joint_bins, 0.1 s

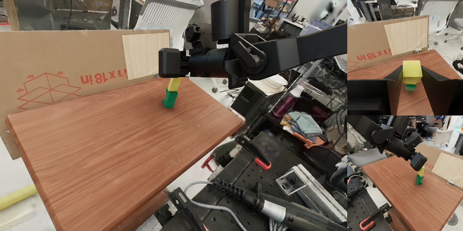R joints -2 129 84 12 13 7, 598 -60 152, 81 -25 -53, -29 -96 1, 24. Camera 313 308 367, 43 -64 -64, -64 -71 28

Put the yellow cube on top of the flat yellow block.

127 129 129 128 128 128 0
